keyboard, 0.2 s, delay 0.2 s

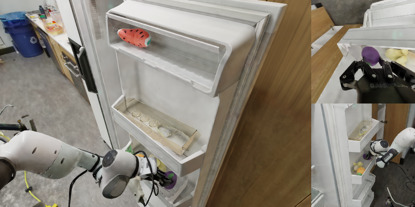R 30 834 416, 64 76 14, -51 28 81, 52. Camera 915, -2 65 76, 100 3 0

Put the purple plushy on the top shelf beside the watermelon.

> a14 r33 s10 i3 q2 l1 x40
